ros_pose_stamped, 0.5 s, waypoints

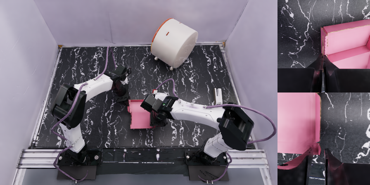R 157 -64 69, 31 9 -95, 2 -100 -9, 21. L 282 83 52, 14 -28 -95, 3 -96 29, 1. Camera -194 11 966, 51 1 -86, 0 -100 -1
right_pose: {position: {x: 0.1573, y: -0.0641, z: 0.0690}, orientation: {x: -0.987, y: -0.004, z: -0.157, w: 0.044}}
right_gripper: {position: 0.0209}
left_pose: {position: {x: 0.2817, y: 0.0830, z: 0.0516}, orientation: {x: 0.987, y: 0.025, z: 0.069, w: 0.145}}
left_gripper: {position: 0.0009}

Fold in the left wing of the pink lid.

right_pose: {position: {x: 0.1577, y: -0.0632, z: 0.0678}, orientation: {x: -0.987, y: -0.009, z: -0.155, w: 0.029}}
right_gripper: {position: 0.0166}
left_pose: {position: {x: 0.2821, y: 0.0834, z: 0.0518}, orientation: {x: 0.987, y: 0.028, z: 0.069, w: 0.142}}
left_gripper: {position: 0.0006}
